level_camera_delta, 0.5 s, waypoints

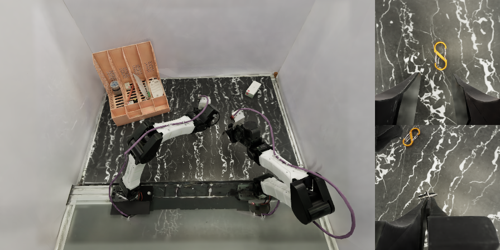R 179 857 462, -46 44 77, 86 1 50, 2. L 49 881 544, 7 66 75, 99 1 -10, 39. Camera 959, -3 86 50, 100 3 0

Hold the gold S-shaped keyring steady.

R492478506510496504498 L507510510504497499499
